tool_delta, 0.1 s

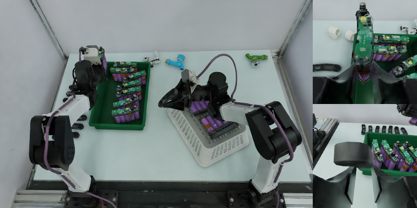R -6 752 494, -100 -2 -6, -6 -2 100, 26. L -286 772 686, 1 28 96, 100 1 -1, 22. Camera 963, -5 84 54, 100 6 0

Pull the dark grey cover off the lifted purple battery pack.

R488496501501497504474 L498501501500499499478
